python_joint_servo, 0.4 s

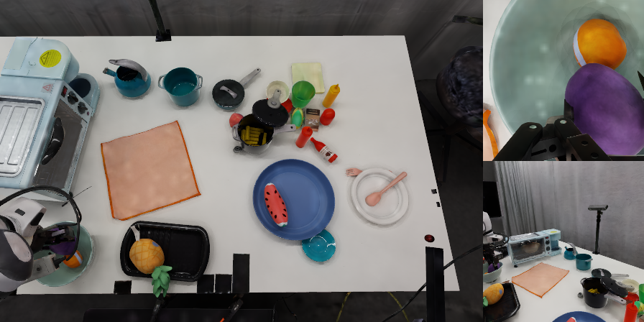R joints 36 11 5 -136 -2 146 23, 381 335 76, -1 0 -100, -34 94 0, 57. Camera 345 -165 882, 32 0 -95, 0 -100 0
arm.servo_j([0.621, 0.197, 0.094, -2.368, -0.036, 2.556, 0.396])
arm.gripper.move(0.057)

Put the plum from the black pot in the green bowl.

arm.servo_j([0.625, 0.192, 0.089, -2.395, -0.053, 2.589, 0.419])
arm.gripper.move(0.025)
